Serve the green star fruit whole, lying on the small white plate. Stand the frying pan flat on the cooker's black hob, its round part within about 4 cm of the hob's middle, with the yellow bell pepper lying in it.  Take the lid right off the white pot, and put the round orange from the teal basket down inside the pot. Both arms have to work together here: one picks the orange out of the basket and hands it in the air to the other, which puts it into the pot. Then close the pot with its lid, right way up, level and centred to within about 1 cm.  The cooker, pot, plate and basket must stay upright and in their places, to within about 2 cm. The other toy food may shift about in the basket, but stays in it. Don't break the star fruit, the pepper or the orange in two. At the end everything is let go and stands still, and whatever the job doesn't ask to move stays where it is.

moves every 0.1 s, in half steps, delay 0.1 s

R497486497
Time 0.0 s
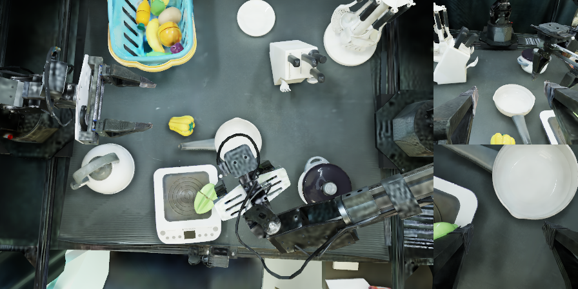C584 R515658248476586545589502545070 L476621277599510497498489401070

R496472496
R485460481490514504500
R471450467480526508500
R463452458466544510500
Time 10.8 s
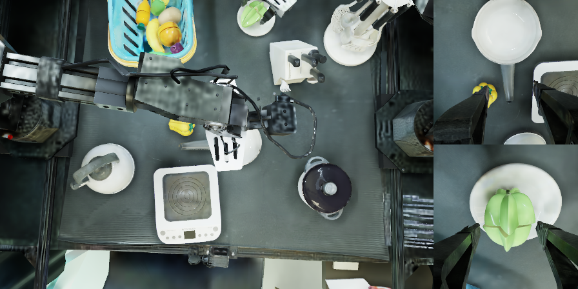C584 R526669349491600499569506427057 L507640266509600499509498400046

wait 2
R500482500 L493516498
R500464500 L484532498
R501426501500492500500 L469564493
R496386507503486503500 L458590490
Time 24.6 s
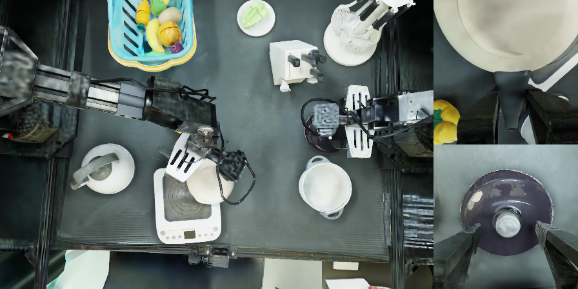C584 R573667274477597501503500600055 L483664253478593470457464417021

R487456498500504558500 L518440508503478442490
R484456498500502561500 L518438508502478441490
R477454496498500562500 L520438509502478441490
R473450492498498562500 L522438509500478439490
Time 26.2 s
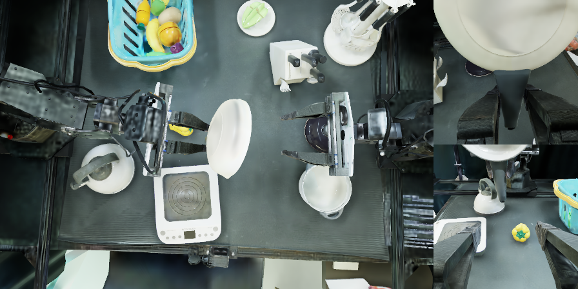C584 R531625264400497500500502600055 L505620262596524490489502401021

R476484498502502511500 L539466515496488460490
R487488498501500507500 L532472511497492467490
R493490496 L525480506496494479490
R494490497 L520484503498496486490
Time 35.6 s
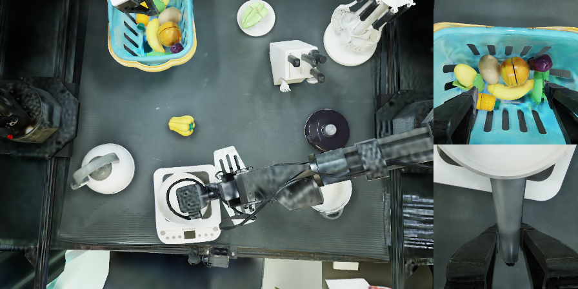C584 R511662240489599497473500596014 L471635338542590507518500402070

hold
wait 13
R501512501 L501512499501510501500
R501522501 L502524496503518506500
R500518500 L502542493502536511500
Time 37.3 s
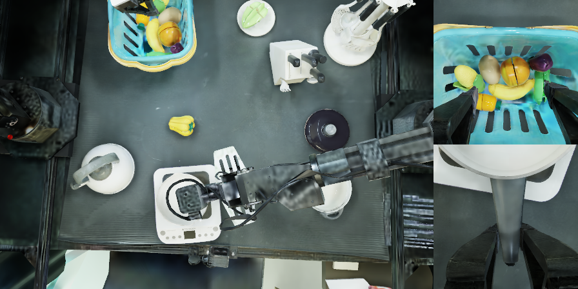C584 R511662240488599497473500596014 L471636338542590507514501401070

R501516501 L502556490502550517500
R504516502 L503566486501564518500
R504516502 L506568486498572518500
R504516502 L509580486497558514500
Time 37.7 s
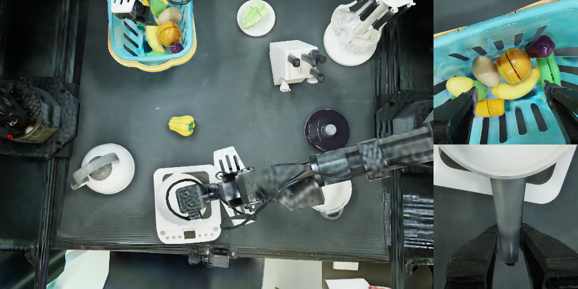C584 R511662240487599496473500596014 L471646336533594496480503402070

R504514502 L510588488497538508500
R504512502 L513582488498520504500
R504512502 L512578483499508501500
R503508500 L509562480
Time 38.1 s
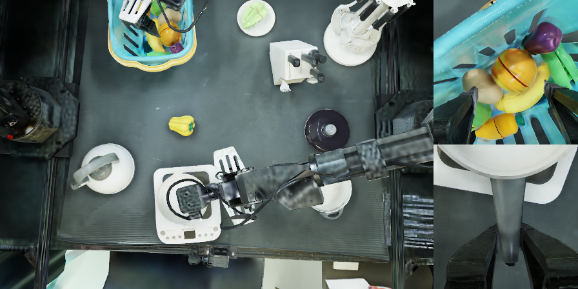C584 R511663240488599497473500596014 L472660336527596489459501409070

L505550482
L503540483
L502538484
L495530486
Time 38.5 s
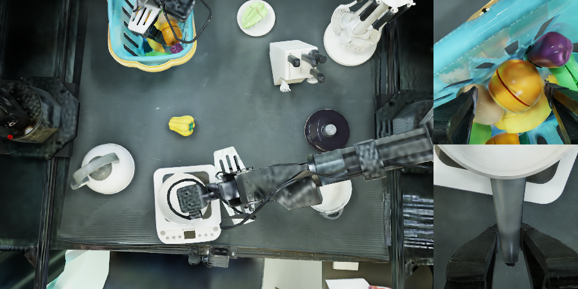C584 R511664240488599497473500596014 L475667335528595489458502409070

L492518491
L490514493
L489512494
L489510494
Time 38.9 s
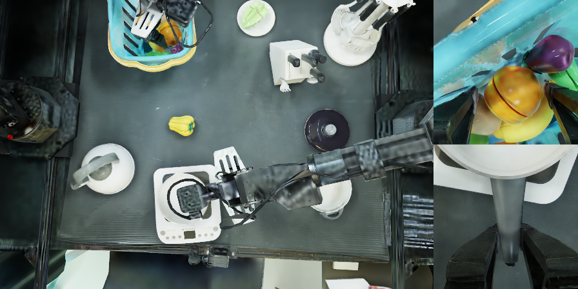C584 R511664240488599497473500596014 L475669334528595489458502409070

L489510494
L490508495
L492506497
L493504498
hold
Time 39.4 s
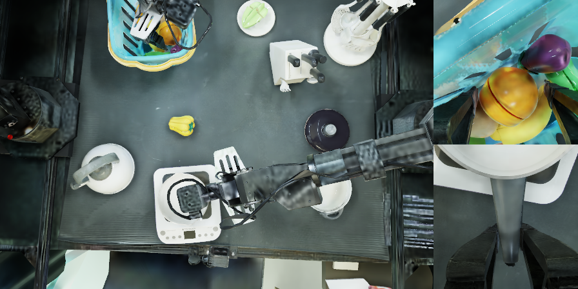C584 R511664240488599497473500596014 L474670334527595488457501410070

hold
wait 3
R499500501500502500540 L499500501499500501479
R499500501500500500540 L500500503500500500479
R499498499500500500540 L501498501500500500487
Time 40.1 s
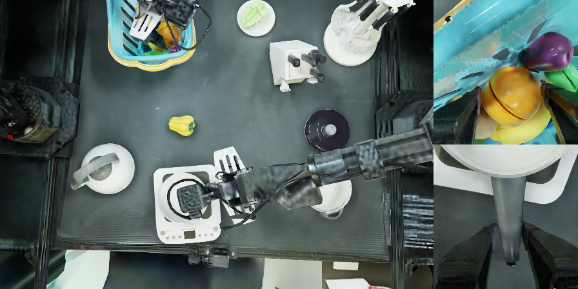C584 R511664240488599497473500596033 L474670333526596488457500410060

R500500500500500500527 L501500501500500500491
R499500501500500500514 L501498501500500500491
R500500500500500500505 L503498500500500500491
hold
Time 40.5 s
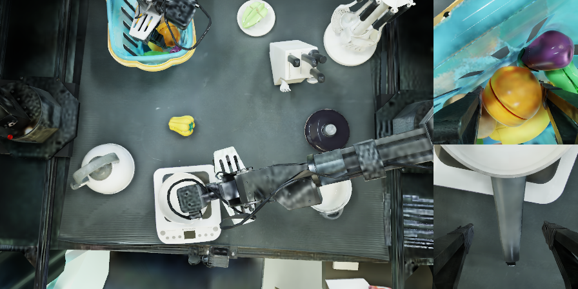C584 R511664240488599497473500596070 L474670334526596488457500410058

hold
L503498500
R503482503 L503488500
R503466503 L504480502
R509432516498504510500 L506456503
R513398529495506521500 L508432503
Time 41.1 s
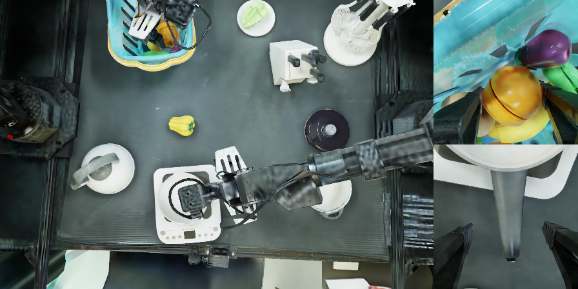C584 R513663241490599497473500596070 L473670333524596486458498409058

R527372552492512538500 L517394501504502493490
R535364569489518549500 L524368494507506493490
R540362580488522558500 L538352476520520486490
R543368581490524562500 L549348456532534484490
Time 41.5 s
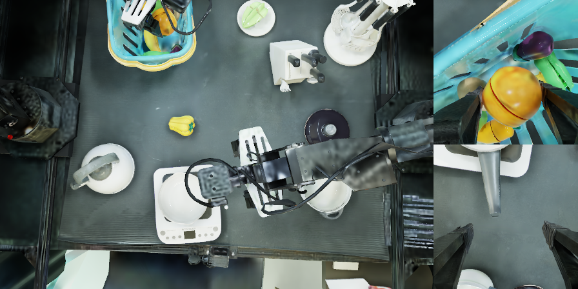C584 R517642248467594494479500598070 L473654334525596488458499409057

R546374578492524562500 L570356429542546477490
R546378578492524562500 L578368413546552473490
R544384576494520558500 L585384398548556466490
R542390573497518552500 L590394391548558460490
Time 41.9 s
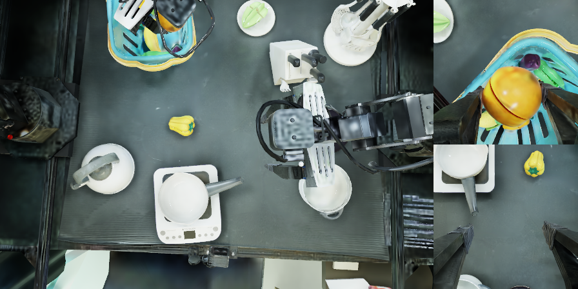C584 R525619261434575495493500600070 L483633324534594503438524425057

R535410563499516540500 L591410384547560456490
R528428553501512530500 L590424377545560455490
R519456537499508517500 L592436373541558453490
R510472529500506511500 L592442367537558452490
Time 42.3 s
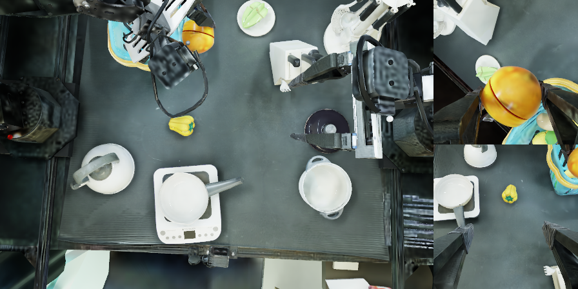C584 R532601271417556501501500600070 L499619305558581512428557460057

R504494516 L587452371530552456490
R498502510 L581462377524546458490
R497510506 L568474395517536468490
R496508507 L556484408512530478490
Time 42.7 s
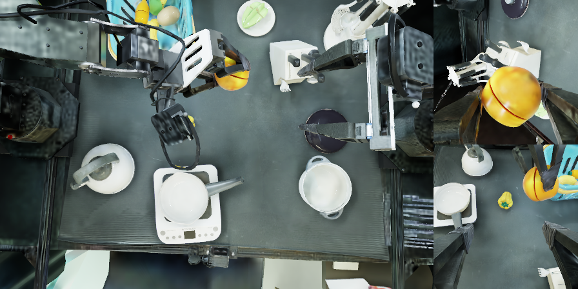C584 R533598273415553502502501600070 L513612286578562505438578491057

R496510507 L540488432508520485490
R494508505 L530486447505514487490
R496508504 L520484462502510490490
R497508503 L512482472499506493490
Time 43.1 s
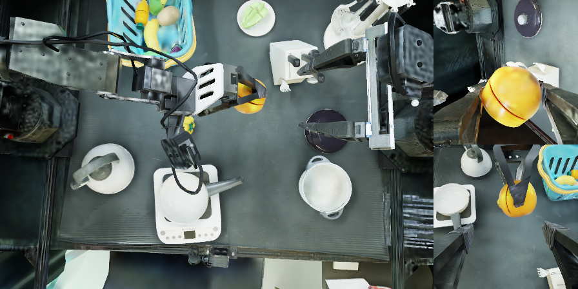C584 R533598274415553502503501600070 L519613278582557500443582501057

R499506501 L508484479500504494490
L508482479500506494490
L506484478499506496490
L506484478499504496490
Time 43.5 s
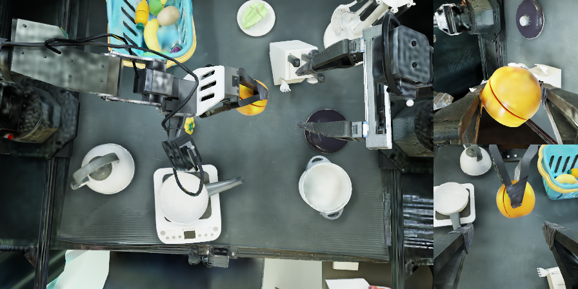C584 R533599274415553502503501600070 L520612277583556500444583501057

L505488482
L503494489
L502496496
hold
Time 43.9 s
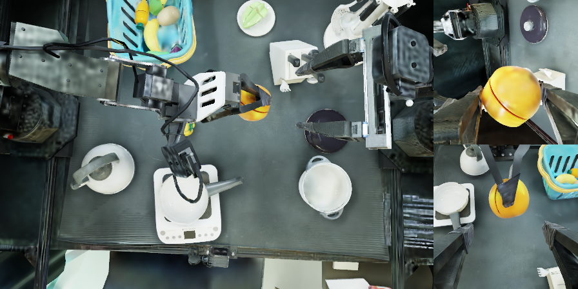C584 R532599274415553502503501600070 L520611274584555498445584502057

hold
hold
hold
R487510501
R476520504
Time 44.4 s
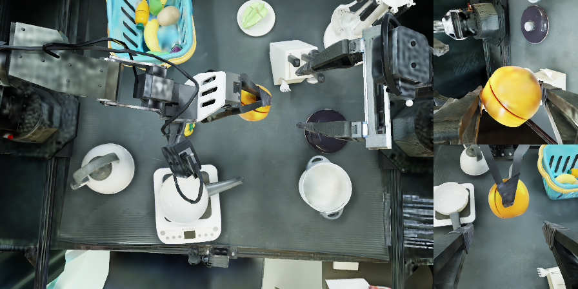C584 R532599274415553502503501600070 L520610274584555498445584502057

R452536507
R436546508
R436544505
R442534503
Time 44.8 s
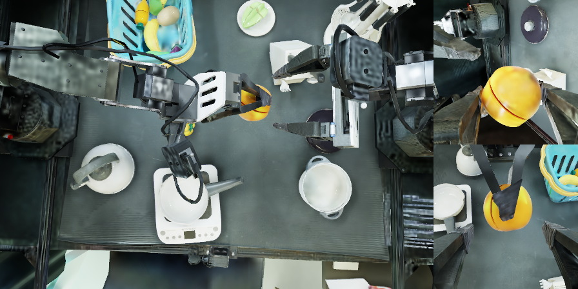C584 R524607275416554502503501600070 L520610274584555498445584502057

R456518500
R466504499
R477490499
R486484500
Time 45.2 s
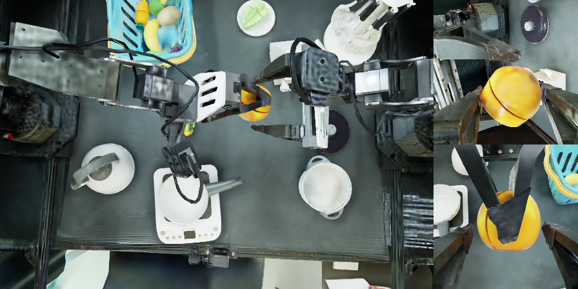C584 R518613275417555502503501600070 L520610274584555498445584502057

R493482498
R493482498
R493482498
R493480498
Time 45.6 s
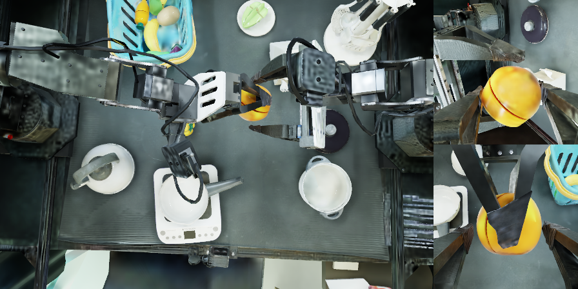C584 R517613275417555502503501600070 L520610274584555498445584502057

R496486498
R499492499
R499494499
R500496497
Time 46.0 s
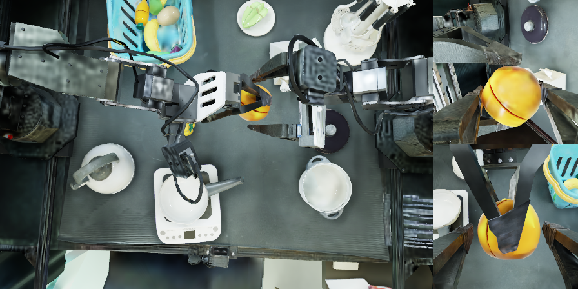C584 R516611275416554502503501600070 L520610274584555498445584502057

R500496497
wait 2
R500498500500500500478
R500498500500500500478
R501498501500500500488
R501498501500500500491
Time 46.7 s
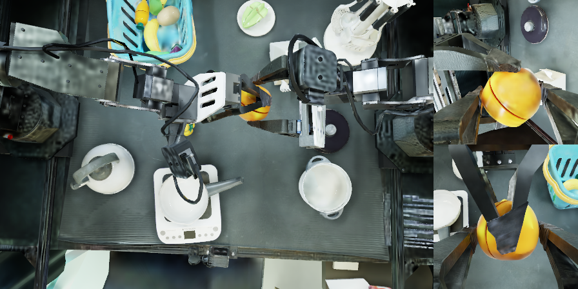C584 R516611275416554502503501600058 L520610274584555498445584502057

R501498499500500500492
R501498499500500500492
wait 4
L500502503500500500514
L500502503500500500514
L500502500500500500510
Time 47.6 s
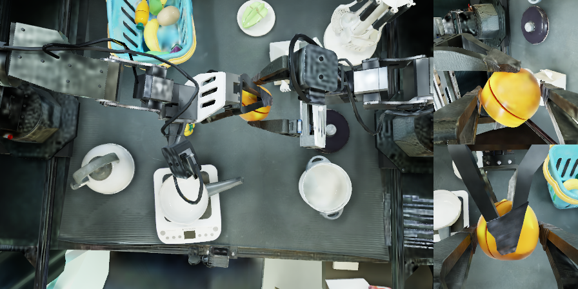C584 R516611275416554502503501600057 L520610274584555498445584502065

R500504500
R500504500
R500504500
R500504500
L487492501
L474484502
L445476503
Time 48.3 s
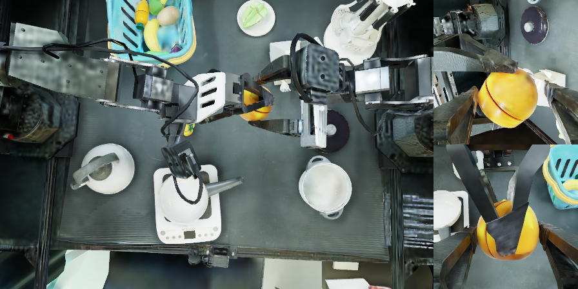C584 R516610275416554502503501600057 L520610274584555498445584502070

L423472503
L412496503487492507500
L411524502474482513500
R510512490500498494490 L417552499457466524500
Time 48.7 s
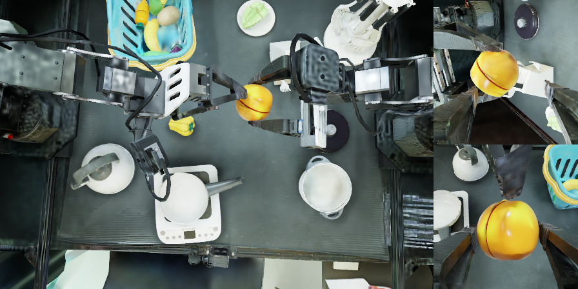C584 R516610275416554502503501600057 L508608276583556499444582496070

R523520481500494492490 L426566498448456532500
R551540460501488480490 L438574498444448537500
R574556447501482472490 L445576497445444538500
R597574431501474458490 L449576498448440538500
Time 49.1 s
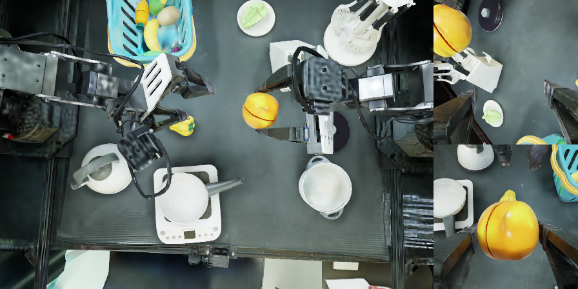C584 R521614271420559499499500600057 L496619276571570500438563453070

R610586421504468446490 L453580497449438540500
R616590419507466441490 L452582499455436540500
R617590420512464440490 L452582501458434540500
R617590423516464438490 L452580504464436537500
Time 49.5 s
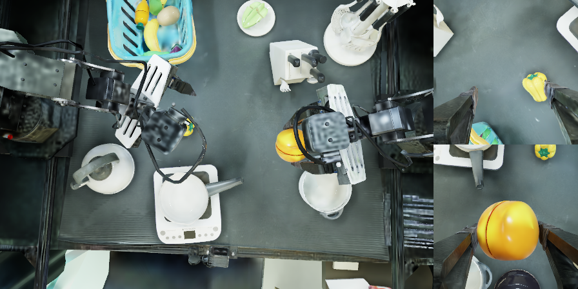C584 R539627257442581488479500598057 L488632276553585501455529416070

R618596424522464438490 L453578509469438534500
R612610430523466443490 L457570507478448529500
R607620438524468447490 L460564507482458525500
R582624459520476460490 L470548506488472517500
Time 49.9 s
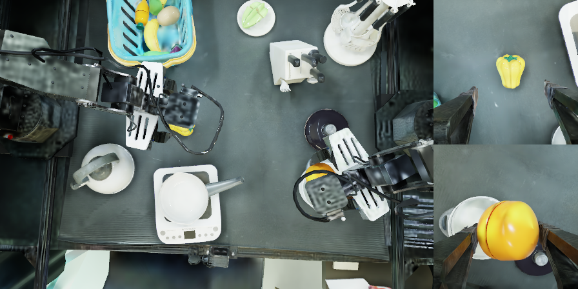C584 R557642243475596489458500591057 L480645276536593500485506401070

R563622474515484472490 L476538506491480514500
R538606491509494486490 L486522505497488508500
R523588501504500493490 L490512504498494504500
R514562506 L493508504
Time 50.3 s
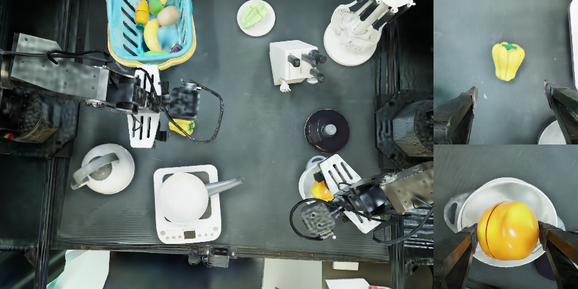C584 R565661237489599494449500586057 L477650277530595499497500400070

R514544509503502494490 L496506504
R514526509 L496504504
R514518509 L496504504
R514512509 L497502503
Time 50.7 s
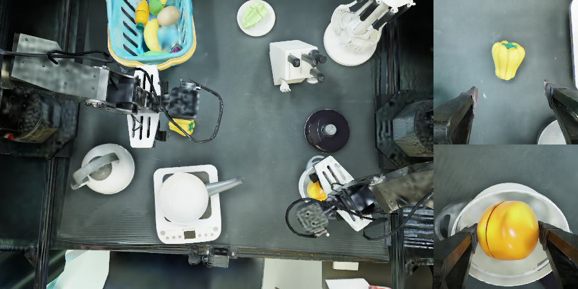C584 R565666237489599494449500586057 L477650277530595499497500400070

R515510510 L497502503
R515510510
R515510510
R510508507
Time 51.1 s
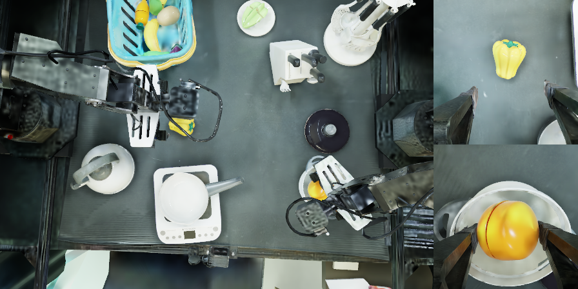C584 R566667237490599494449500586057 L477651277530596499498500400070

R507504504
R503502503
hold
hold
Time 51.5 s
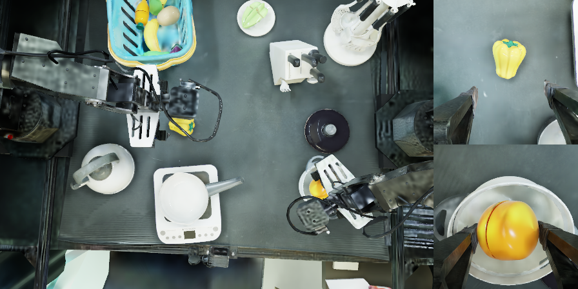C584 R567668238491599495450500587057 L477651277530596499498500400070

hold
R500502500500500500514
R500502500500498500507
R500500500
hold
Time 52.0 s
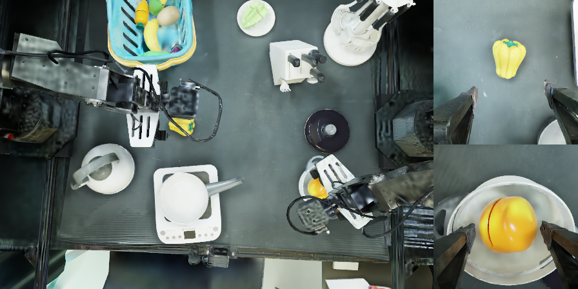C584 R567668238491599495450500587065 L477651277529596499498500400070

hold
hold
hold
R497484500 L510514499503510500500
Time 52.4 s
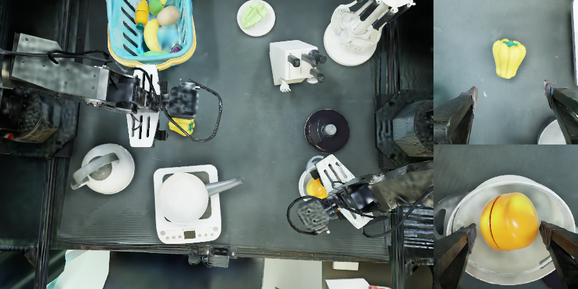C584 R567668238491599495449500586064 L477651277529596499498500400070

R499470499 L520528498506518500500
R498442504 L533556494510532499500
R496418507 L543576493513544499500
R501414530497508506500 L536580491510532499500
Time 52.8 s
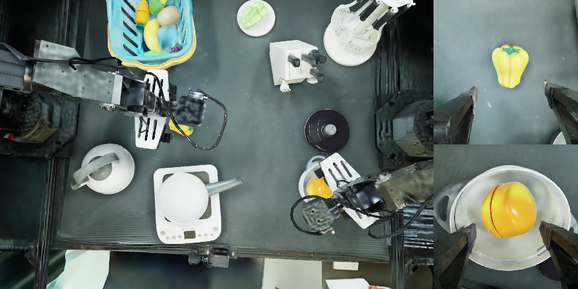C584 R569663239493600496449500586064 L480658277529596499484504401070

R506422553497514506500 L529576492504514499500
R516442584497536508500 L519554491
R528464606495554510500 L513538490
R533488614497562511500 L506518492
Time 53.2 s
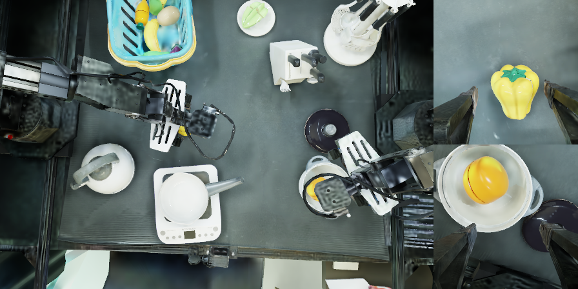C584 R571651249488599495460500592064 L484670277529596500476507403070

R533502611498562510500 L503508492
R528506591498550507500 L502500493
R522506576498538507500 L500500492
R515506551498524504500 L500498492
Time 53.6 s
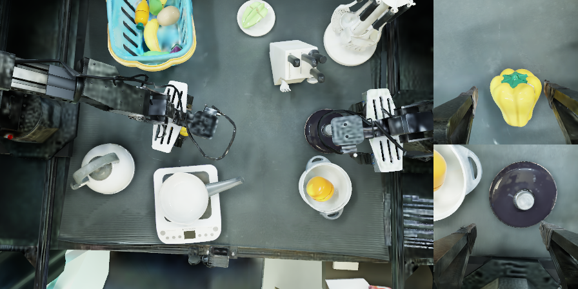C584 R576651268481598499493499600064 L485672277529596500476507403070

R512506536500516503500 L500498492
R505504517500508500500 L502500493
R501500507 L502500496
hold
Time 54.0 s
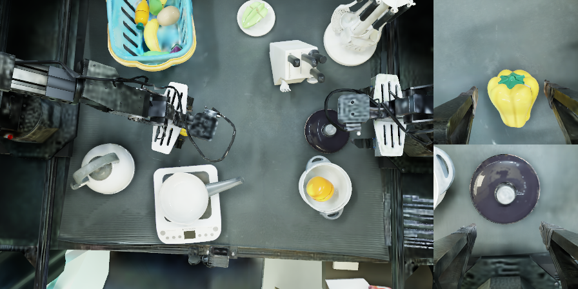C584 R578651274479598501502499600064 L485672276529596499475507403070

hold
hold
hold
hold
hold
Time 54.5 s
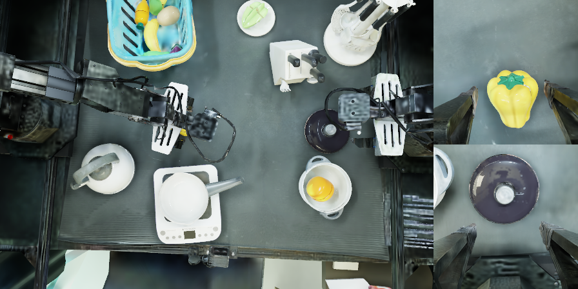C584 R578651274479598501503499600064 L485672276529596499475507404070

hold
R499502499500500500492 L500500500500500500466
R497500500500500500492 L500500500500500500466
R499500501500500500495 L500500500500500500479
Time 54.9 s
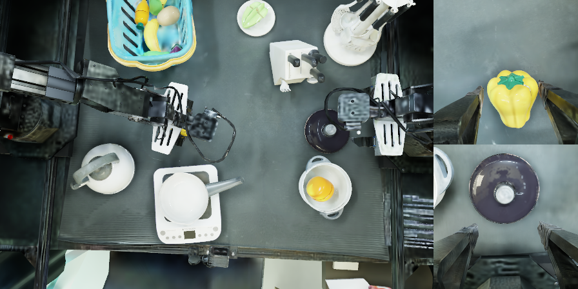C584 R578651274480598501503500600058 L485672276529596499474507404054

L500500500500500500488
L500500500500500500488
L500498500500500500488
R493514498 L500482497
R489530497 L502466496
R485558495 L504434472499506499490
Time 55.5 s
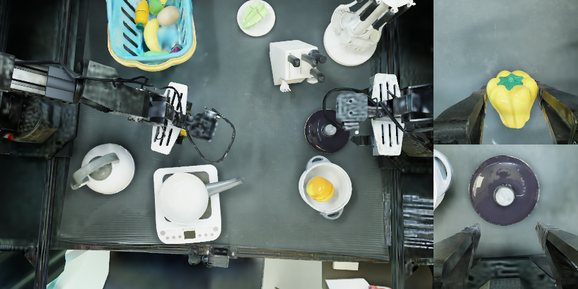C584 R577652274479598501503500600056 L484671276528596499474507404049

R482580495500498500500 L511406451499510496490
R485580495 L514390416499520496490
R490572495 L515386393499528496490
R496550496 L514402372499534496490
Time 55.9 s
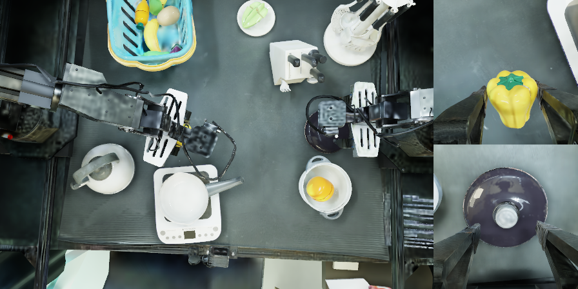C584 R574665274479598501503500600056 L485658266527596497465507406049

R502534496 L514416360499536496490
R504518496 L514454366497532494490
R504510496 L512488376497528497490
R504504496 L511530410499520499490
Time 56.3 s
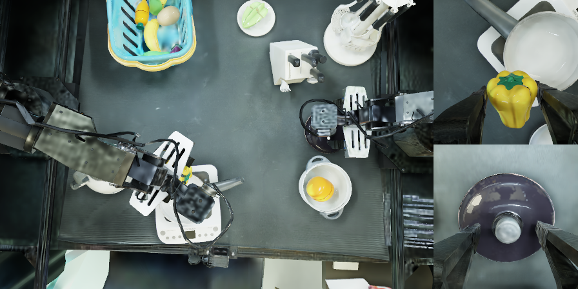C584 R573670274479598501502500600056 L486648243527596491445507417049

R507504496 L512554434499516499490
R506502497 L512562464497510497490
R506502497 L508560482
R503502497 L503544494
